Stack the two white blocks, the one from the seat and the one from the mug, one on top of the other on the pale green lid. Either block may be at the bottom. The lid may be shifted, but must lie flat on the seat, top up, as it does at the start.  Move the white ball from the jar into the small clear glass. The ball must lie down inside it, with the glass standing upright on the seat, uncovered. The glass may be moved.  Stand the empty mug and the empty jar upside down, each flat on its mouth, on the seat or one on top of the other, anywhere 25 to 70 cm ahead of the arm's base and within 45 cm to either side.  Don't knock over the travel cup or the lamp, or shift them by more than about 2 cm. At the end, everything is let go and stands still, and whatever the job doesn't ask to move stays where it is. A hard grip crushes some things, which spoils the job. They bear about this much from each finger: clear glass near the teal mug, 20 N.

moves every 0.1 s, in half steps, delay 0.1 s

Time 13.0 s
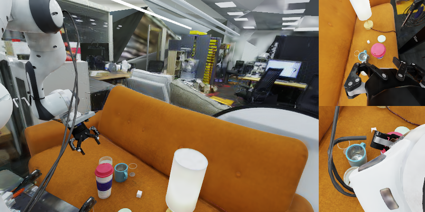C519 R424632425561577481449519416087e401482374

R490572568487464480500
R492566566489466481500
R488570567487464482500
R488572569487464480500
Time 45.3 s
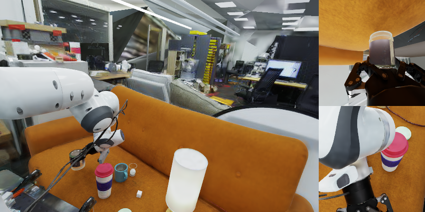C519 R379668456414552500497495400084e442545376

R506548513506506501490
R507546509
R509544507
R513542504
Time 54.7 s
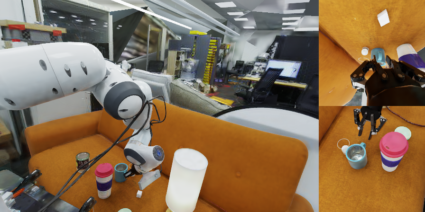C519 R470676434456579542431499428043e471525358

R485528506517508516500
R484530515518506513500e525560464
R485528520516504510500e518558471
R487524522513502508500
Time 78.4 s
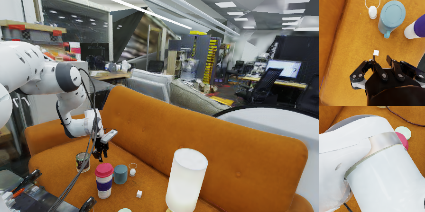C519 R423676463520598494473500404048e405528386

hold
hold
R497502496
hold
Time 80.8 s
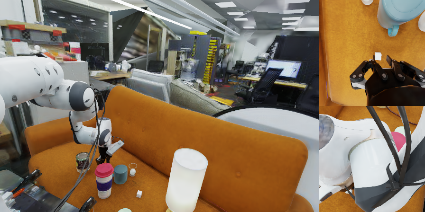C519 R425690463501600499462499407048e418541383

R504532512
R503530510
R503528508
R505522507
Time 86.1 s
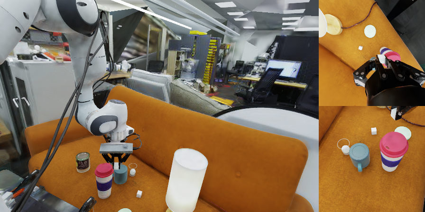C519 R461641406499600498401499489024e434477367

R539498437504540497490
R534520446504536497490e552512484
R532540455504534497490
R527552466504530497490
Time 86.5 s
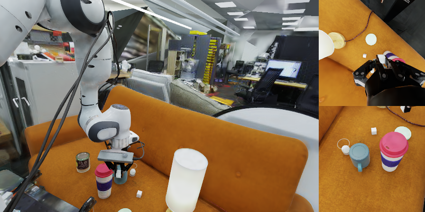C519 R466644396499600499400499506024e441478364

R524572474502526498490
R522586483502524498490
R523598491504524497490
R520580501504520497490
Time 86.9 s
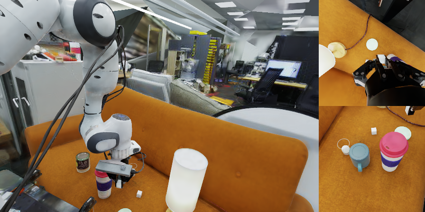C519 R468653389499600498401499516024e448485365

R522584501504520497490
R524588500504520497490
R528596498504522497490
R525578502504520497490
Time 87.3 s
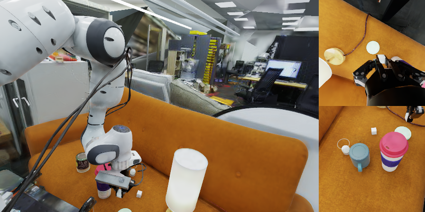C519 R469664387499600498403499523024e454496367

R524578500504520497490
R525574502504518497490
R523570503504518497490
R523564503503516495490
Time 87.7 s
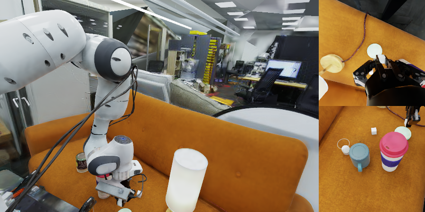C519 R470674384498600498404499529024e458505367

R521554505503514495490
R521546507503514495490
R520538509504512497490
R520532509504512497490
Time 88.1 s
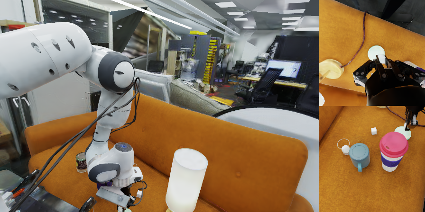C519 R471681383498600498406499533024e461512367

R517528508504510497490
R517528506503510495490
R517528506503510495490
R515526506503510495490
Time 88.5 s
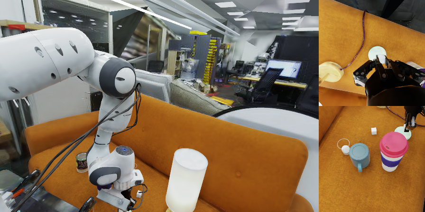C519 R472684383498600499406499535024e462515367

R515520508501508496490
R515514508502508498490
R516508510502506498490
R513506508502506498490
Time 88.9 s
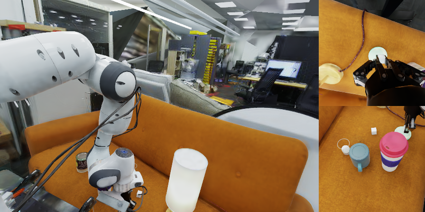C519 R472685383498600499407499536024e462517367

R513506508502506498490
R513506506502506498490
R511506504
R509506503
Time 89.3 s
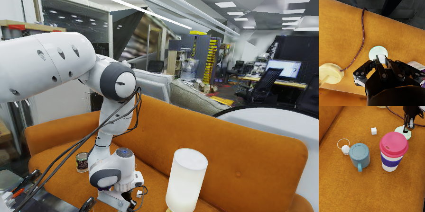C519 R473686384499600500408499538024e462518367

R504504501
hold
hold
hold
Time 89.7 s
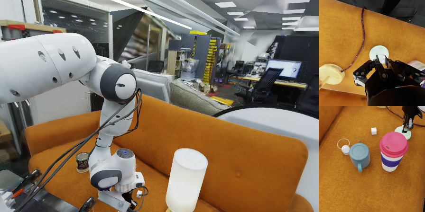C519 R474686384499600500408499539024e462518366

hold
hold
R500504498
R502510498
R502516498
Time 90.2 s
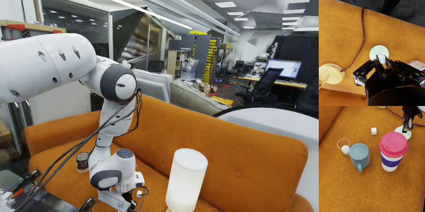C519 R474687384499600500408499539024e462519366

R504520497
R506520497
R506520497
R506520499
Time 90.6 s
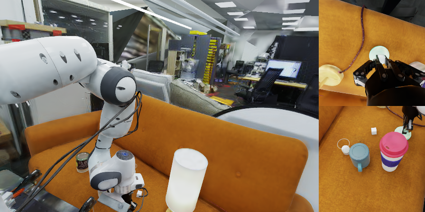C519 R474689384499600500408499539024e463521366

R504518499
R504514499
R504510499
R504506499
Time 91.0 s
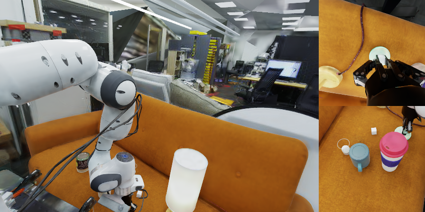C519 R474691384499600500408499539024e463523366

R506504499
R504502499
R504502499
hold
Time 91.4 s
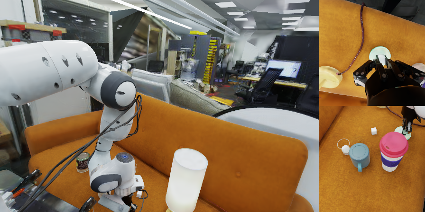C519 R474691384499600500408499539024e463523366

hold
hold
hold
hold
R500500500500500500521
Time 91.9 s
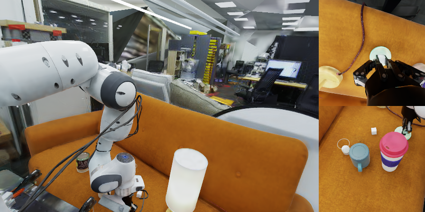C519 R474691384499600500408500539024e463524366

R500500500500500500521
R500500500500500500521
R500500500500500500515
R500500500500500500506
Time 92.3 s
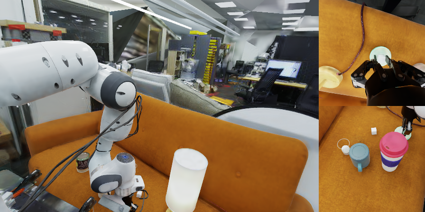C519 R474691384499600500408500539046e463523366

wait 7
R500488500
R500478500
R503464510
R507450519500496500500
R517448544500492500500
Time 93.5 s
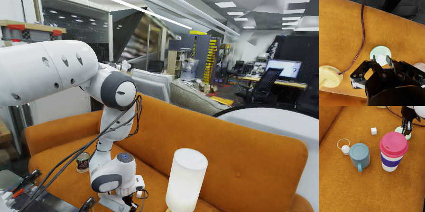C519 R475690385500600501408500539046e462522367

R521448562498488500500
R514458554496488503500
R518470566496488503500
R521480572496488503500
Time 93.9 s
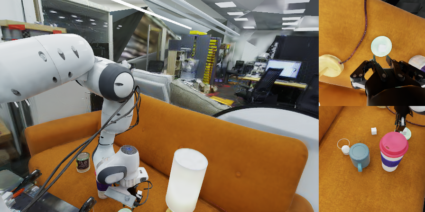C519 R479685394501600502406500534046e459519369

R528486581496488503500
R521490560496490503500
R521492558496490503500
R518496552496492503500
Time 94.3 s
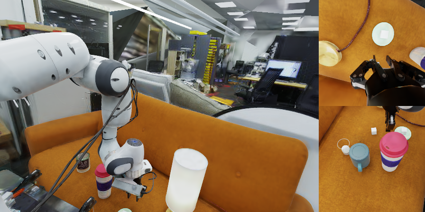C519 R483684404501600501404501528046e454518372

R518498550496492503500
R517500548496492503500
R512504539498494502500
R509506531498494502500
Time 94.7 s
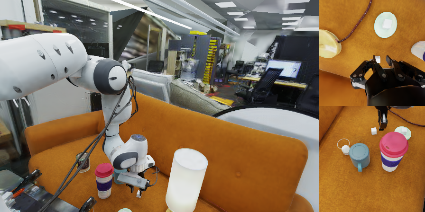C519 R486683412501600501403501525046e452519374

R506506525
R505506521
R505504519496496503500
R505504519
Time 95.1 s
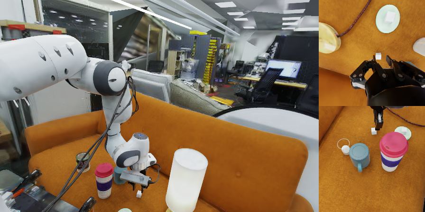C519 R488683415501600501403501523046e451520374

R503504520
R502504516
R500504510
R497504505
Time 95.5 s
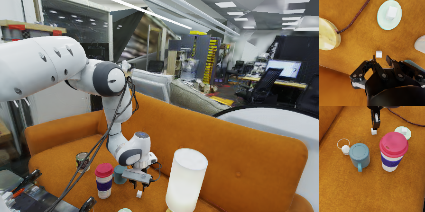C519 R489683417501600501402501522046e451521375

R496504503
R496502501
R496500503
hold
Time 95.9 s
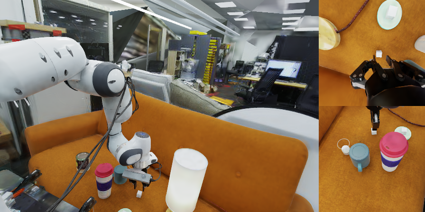C519 R488683417500600500402500522046e450521375

hold
hold
hold
hold
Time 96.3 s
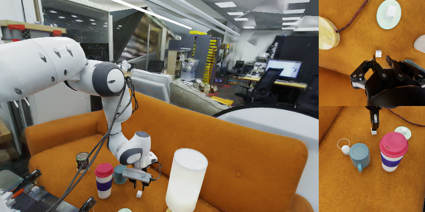C519 R488683418500600499402500522046e450522375

R500512500
R500522500
R502536502
R503542504502502500500
R503536506
R505534505
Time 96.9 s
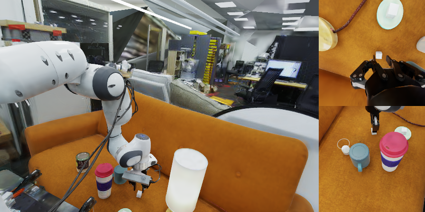C519 R488688417500600499402500522046e450526375

R505530507
R505526507
R505520505
R505518505
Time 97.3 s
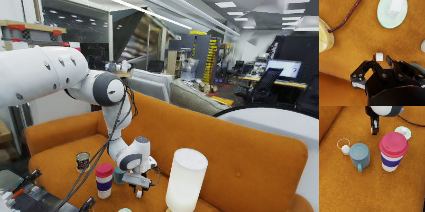C519 R488692418500600499402500522046e450530375

R505518503
R505518503
R503516504
R503514504
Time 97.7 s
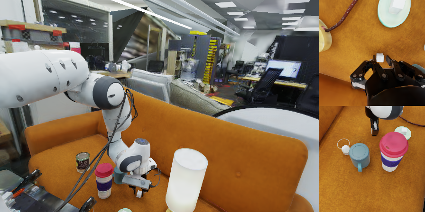C519 R488694418500600499402500522046e450532375

R503510504
R503506504
R502502502
hold
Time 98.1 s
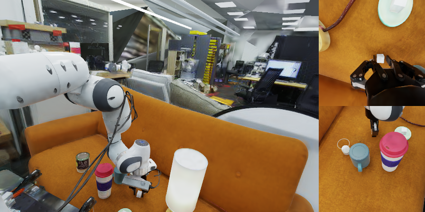C519 R488695418500600500402500522046e450534375

R502500502500502500460
R502500500500502500460
R502500500500502500460
R500500498500500500466
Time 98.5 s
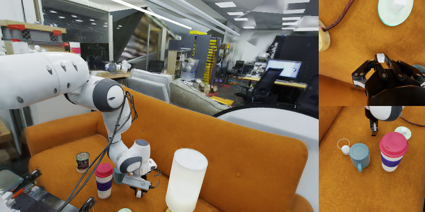C519 R488695418500600500403500523025e450534375

R500500500500500500475
R500500498500500500475
R500500500500500500475
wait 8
R500486498
R499472496
R494446485500502500490
R488420473500506500490
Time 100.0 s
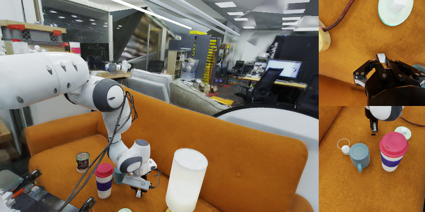C519 R489695418500600500403500523025e450532375

R476404445500510500490
R462398419500512500490
R449416403500514502490
R440434394500512502490
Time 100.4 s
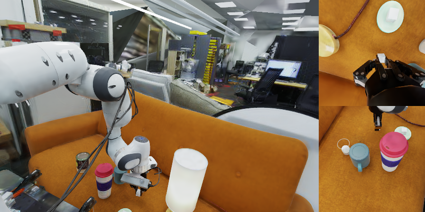C519 R487686410501600499404501528025e452523374

R440450396502512502490
R445460405502510502490
R453464418502506500490
R462466433502504500490
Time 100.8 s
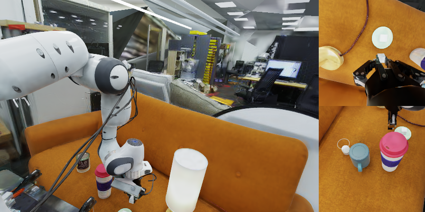C519 R481684396500600498406501535025e455516372

R468466448504504499490
R472466460
R477468469
R482470474504500499490
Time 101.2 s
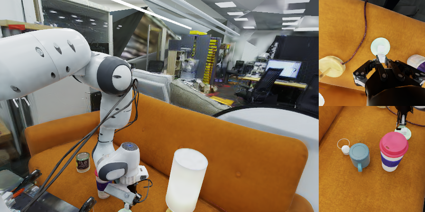C519 R477683389500600498407500538025e458515369

R483470478
R483470480502500500490
R485472480
R485472482502500498490
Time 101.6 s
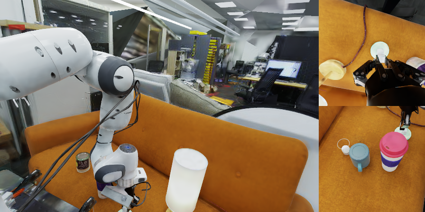C519 R476683386499600498408500539025e460515368

R488472488
R491472491
R491472497
R494472499
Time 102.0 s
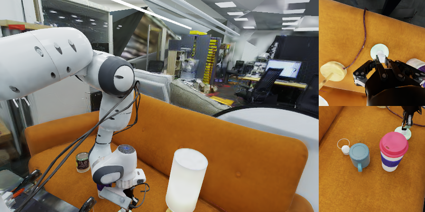C519 R475683384500600498408500539025e460514368

R494472499
R494474499
R494476499
R496482499
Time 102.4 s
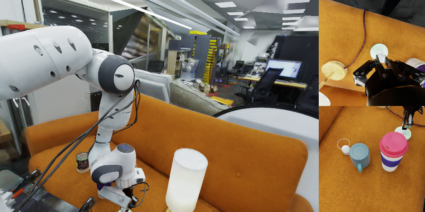C519 R475681385500600499408501539025e460513367

R498490498
hold
hold
R502506500
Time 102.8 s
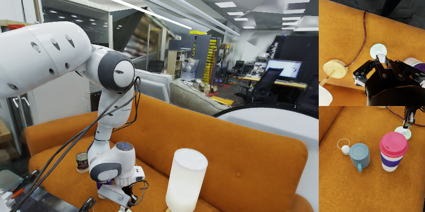C519 R474679384500600499408501539025e460511367

R502506502
R502506502
R502506502
R502506502
R502506502
R502506502
R502506502
R502506502
R502506502
R500506502
R500504500
hold
